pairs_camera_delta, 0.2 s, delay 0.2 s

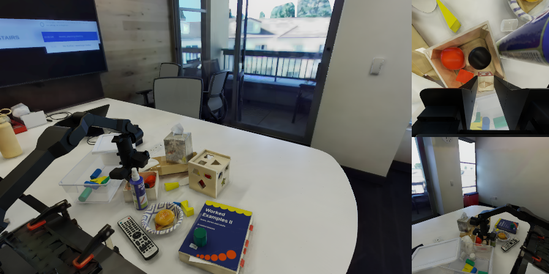R -307 180 917, 10 92 37, -28 39 -88, 25. Camera 640, -1 -90 -43

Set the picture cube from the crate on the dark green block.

position x=+0 y=-18 z=-10 rotation rx=+0.4 ry=-0.1 rz=+0.3 grip=-7
